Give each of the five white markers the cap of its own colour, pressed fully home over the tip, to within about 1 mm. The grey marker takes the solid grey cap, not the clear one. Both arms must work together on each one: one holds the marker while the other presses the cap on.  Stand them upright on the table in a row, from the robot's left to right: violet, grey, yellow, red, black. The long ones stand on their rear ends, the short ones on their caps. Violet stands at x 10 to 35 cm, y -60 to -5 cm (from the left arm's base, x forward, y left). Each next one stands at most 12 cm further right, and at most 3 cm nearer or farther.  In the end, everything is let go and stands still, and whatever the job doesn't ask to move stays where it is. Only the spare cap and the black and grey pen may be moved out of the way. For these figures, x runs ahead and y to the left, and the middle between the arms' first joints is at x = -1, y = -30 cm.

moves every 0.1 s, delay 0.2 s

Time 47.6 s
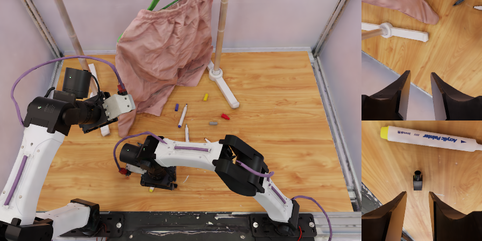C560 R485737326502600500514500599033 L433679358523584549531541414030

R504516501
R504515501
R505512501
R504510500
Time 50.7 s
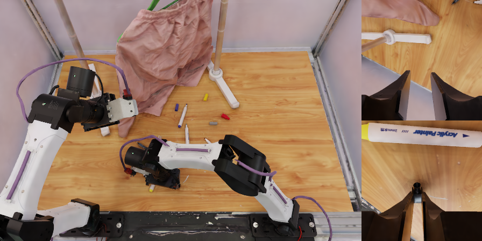C560 R490739326503600506524494597013 L434681360524586544512542410030

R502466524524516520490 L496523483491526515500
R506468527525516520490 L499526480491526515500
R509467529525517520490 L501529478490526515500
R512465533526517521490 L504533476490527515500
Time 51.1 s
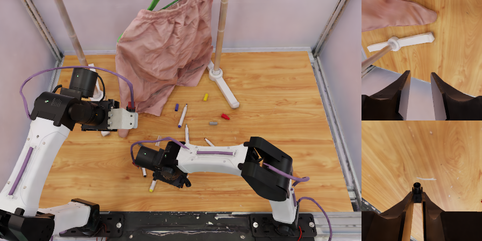C560 R495733329493597524537480591013 L435683359523590537486540410030

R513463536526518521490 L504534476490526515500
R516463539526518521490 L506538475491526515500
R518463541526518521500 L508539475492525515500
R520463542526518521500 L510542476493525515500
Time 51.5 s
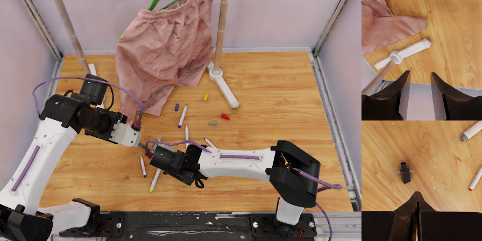C560 R501727335485589543552470580000 L440690355522594525459532415030

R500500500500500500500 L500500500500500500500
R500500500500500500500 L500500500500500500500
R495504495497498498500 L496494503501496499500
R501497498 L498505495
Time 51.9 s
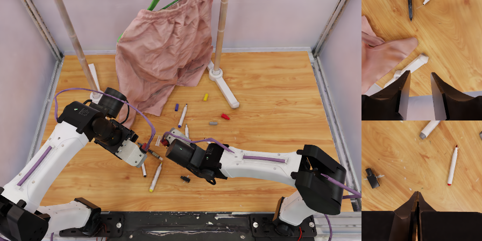C560 R506725340485584551559466573000 L444695353521596520446528421030

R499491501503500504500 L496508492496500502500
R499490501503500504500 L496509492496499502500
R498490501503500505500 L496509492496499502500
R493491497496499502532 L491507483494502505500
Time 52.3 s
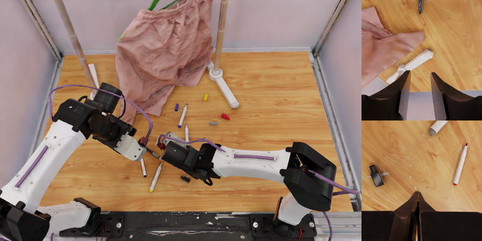C560 R507727340487585550558466574000 L444694354522595521446530421030

R488491493489497500532 L487504474493504507500
R482492489482496497528 L482500463492508510500
R477494487479495495500 L477496455491511512500
R481500484476494492500 L473503451491513515500
R488503482476494491500 L471511453491513516500
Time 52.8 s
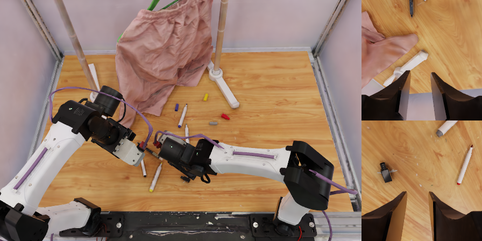C560 R502724338485590540556474579032 L443694347520597516442524423030

R494502484481495493500 L475514463492510514500
R497503487483496494500 L476518469493508513500
R498503489484496494500 L479518476494507512500
R495503492485496495500 L481518478495507511500
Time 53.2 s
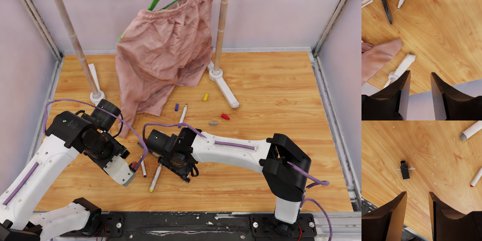C560 R498724334492597522551485584032 L439697337513599508432515428030

R495504494487496496500 L482516480496506510500
R498502494490496497500 L485510486497504508500
R498504496492497498500 L486508487497504508500
R498505497494497498500 L487507488497504508500
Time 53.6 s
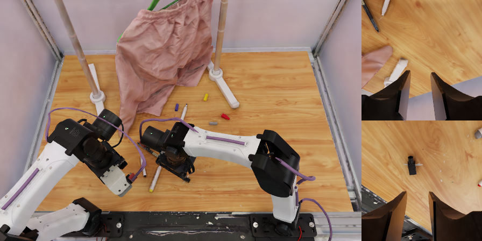C560 R497726333496599511549492587032 L437701332508600505428509431030

R497508499494498499500 L486509486496504508500
R497509499495498499500 L485509486496504508500
R496508500495498499500 L484508486497503508500
R496508501495498499500 L485508486497504508500
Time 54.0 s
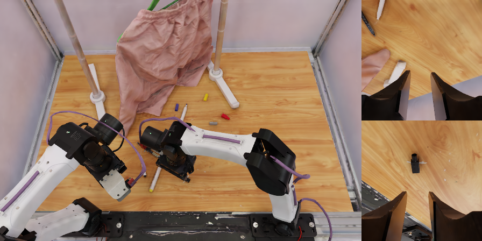C560 R498728332498600506548496588032 L436703331507600504426507433030

R495506501496498500500 L486506488497503507500
R496503501497499500500 L487504490497502507500
R496500501 L488503493497501506500
R496499501 L488503493497501506500
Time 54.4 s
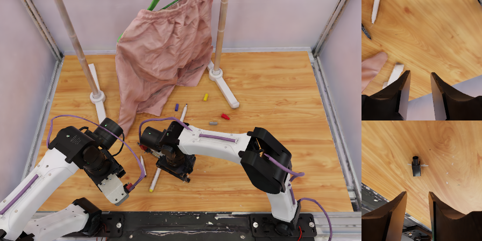C560 R498730332500600503547497588032 L436704329505600503425506434030

R496499501 L488503493497501506500
R496499501 L488503493498501506500
R496500501 L489503493498501506500
R498501501 L492502495498501504500
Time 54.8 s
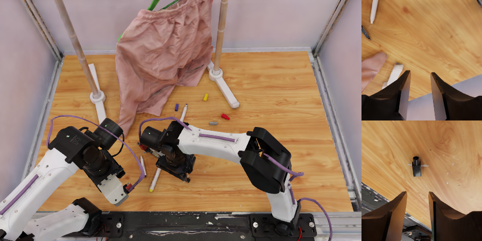C560 R497729332499600503547498588032 L435705328504600502424504435030

L496500498
hold
hold
hold
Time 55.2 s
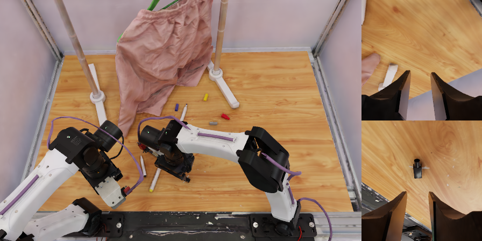C560 R497730332499600502547499588032 L433705327500600500424500435030

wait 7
R500507499500498501500
R499514498500496500500
R499520498500496500500
R501525497
R504525497
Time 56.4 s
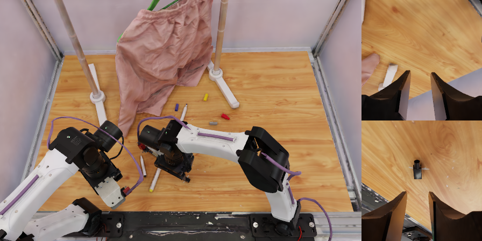C560 R496730333498600502545499589032 L433705327500600500424500435030

R503522497
R502519498
R502518498
R503519497
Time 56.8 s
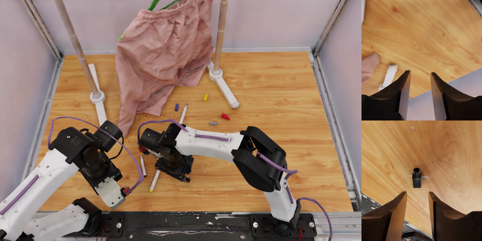C560 R496735332499600502544499590032 L433705327500600500424500435030

R504518497
R504516496
R504515497
R504513496
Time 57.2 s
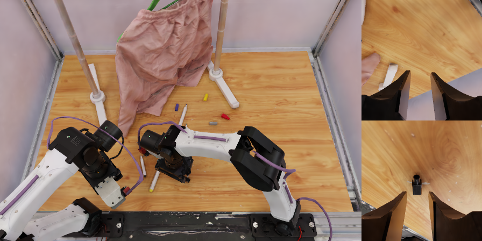C560 R496738332498600502544499590032 L433705327500600501424500435030

R504511496
R505510496
R505509496
R505509496
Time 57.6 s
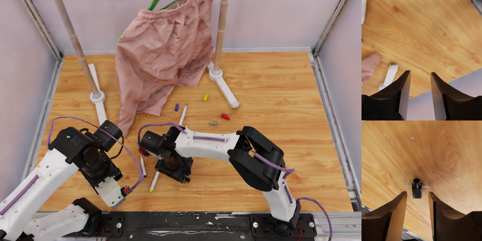C560 R496739333498600502544499590032 L433705327500600501424501435030

R505509496
R505508496
R502505498
R500502499
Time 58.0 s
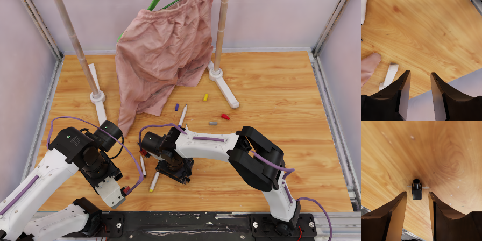C560 R497741332499600502544499590032 L433705327500600501424501435030

hold
hold
hold
hold
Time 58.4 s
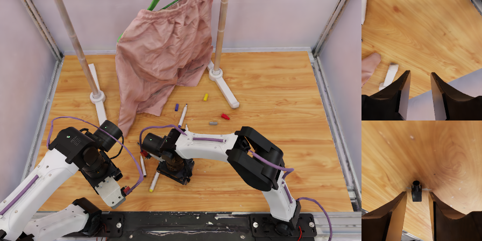C560 R497741332499600502544499590032 L433705327500600501424501435030

R500499499500500500468
R500500499500500500468
R500500499500500500479
R500500499500500500489
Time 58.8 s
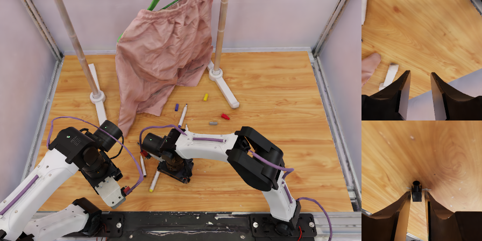C560 R497741332499600502544499590012 L433705327500600501424501435030

R500500499500500500489
R500500499500500500489
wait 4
R501485503 L509507503500504501500
R501470507 L519515507500508501500
R501467508500501501490 L519516508500508501500
R506465519504504504490 L524523511499509503500
R514468528508507507490 L527527513499509503500
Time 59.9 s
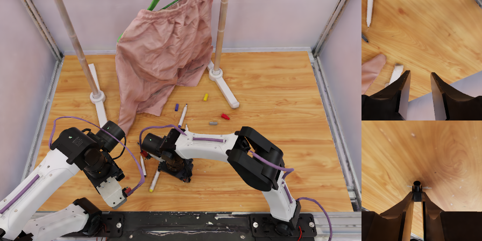C560 R497739332501600501544499590012 L437706329502600502419502441030

R519470533510509507490 L530527513499510503500
R521475532511509507490 L532529515500511503500
R516482529511508506490 L532529516500511503500
R513488525511507505490 L530528515501512503500
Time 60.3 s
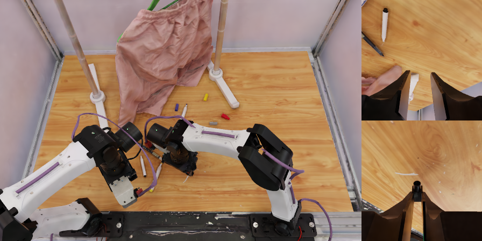C560 R502733338496600504551498586012 L446713332498600498414498449030

R513488526511507505490 L528532514501514503500
R513487528512508506490 L527535514501517503500
R512485528512508507490 L522533512501516503500
R514485530514509507490 L514536509501515503500
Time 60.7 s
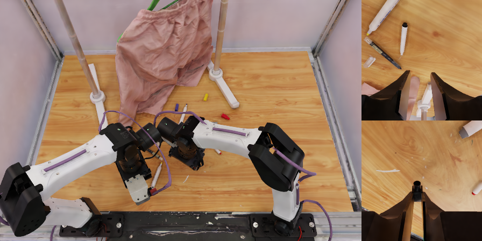C560 R506733341494599509555495583012 L457721337497600497409496459030

R516486531515510507490 L507538506501513502500
R512487526512508505490 L501530503501510502500
R514487529513509506490 L499520502502507503500
R513486530513509506490 L499509502502505502500
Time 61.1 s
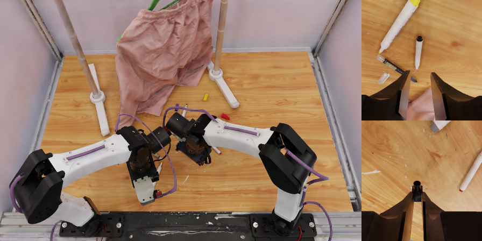C560 R512733346492598517561492579012 L461731339496600496405495470030

R513488526512508505490 L497506501502504502500
R512485526513508505490 L494506499501503504500
R509485525513508505490 L493506498500503504500
R510486523512508504490 L493506498500502504500
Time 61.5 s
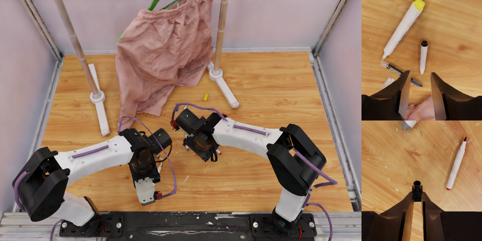C560 R516733351490597523567489574012 L462732340497600498404497472030

R510485522511507504490 L494504498500502503500
R509485522511508504490 L496503499
R509486520511507504490
R508486519510507504490
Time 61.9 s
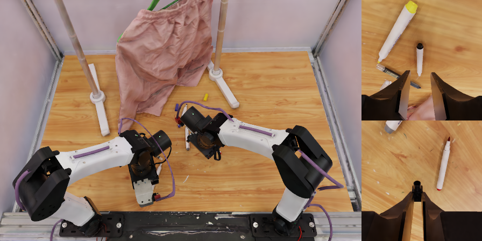C560 R518732353490595529570486571013 L461733339494600498404494474030

R508486519510507504490
R506486518509507504490
R504486516508506503490
R502487514507505503490
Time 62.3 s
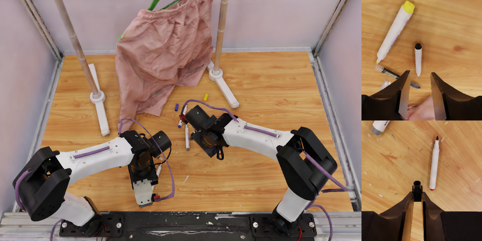C560 R520732355489594532572485568013 L461733339494600499403494475030

R501487513507504502490
R501487513507504502490
R502487512507504502490
R501488511506504503490
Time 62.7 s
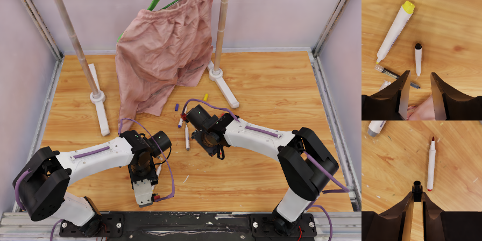C560 R521732356489594533572484567013 L461733339494600499403494475030

R500491509504503502490
R500496505
hold
hold
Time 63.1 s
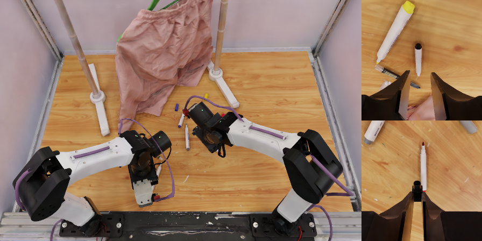C560 R521729359488591539575483564013 L461733339494600499403494475030

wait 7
L501507500
L500513500500499499500
L500518500
L500514500
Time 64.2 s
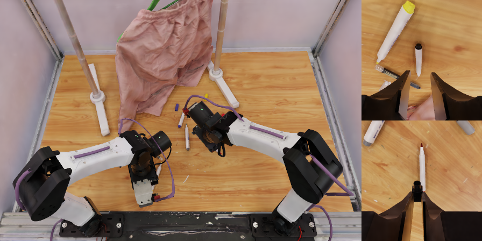C560 R521729359488591539575482563013 L461735339494600499403494475030

L503511502
L504509502
L502510501
L501510501
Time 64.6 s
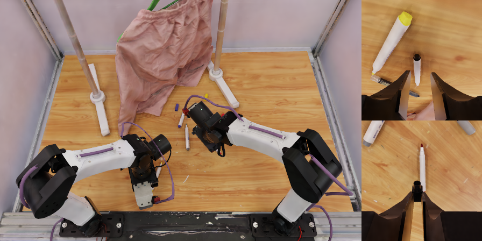C560 R521729359489591539575482563013 L460739339494600499403494475030

L501508501
L502507501
L501507501
L501505500
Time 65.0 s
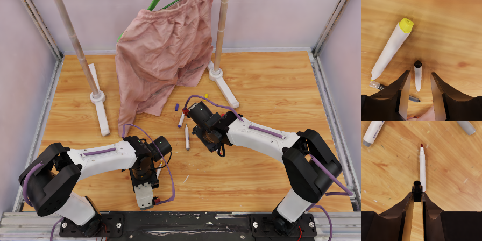C560 R521729359489591539575482563013 L460741339494600499403494475030

L501503500
hold
hold
hold
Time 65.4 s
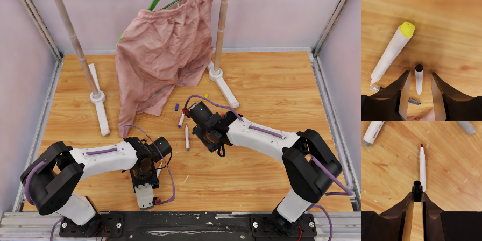C560 R521729359489591539575482563013 L461743339494600499403494475030

hold
L499500499499499500470
L499500499499499500470
L499500499499499500481
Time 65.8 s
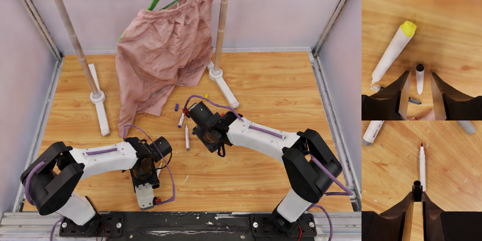C560 R521729359489592539575482563013 L461743339494600499403494475020

L499500499499499500493
L499500499499499500493
L499500499499499500493
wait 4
R501497502506500502490 L501489499497498498493
R503494503511501503490 L501478499495496496493
R505491505516501505490 L504473500491493490493
R508488507520502506490 L507470504490489485493
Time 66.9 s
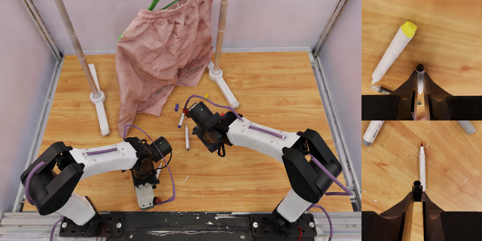C560 R521729359488591540575482563013 L461742338495600496404494474008

R506485510522503507490 L512471506489488482493
R504484512523503507490 L517472505487488481493
R504485513523503507490 L524471506486489480493
R505485513523504507490 L528470508486489479493
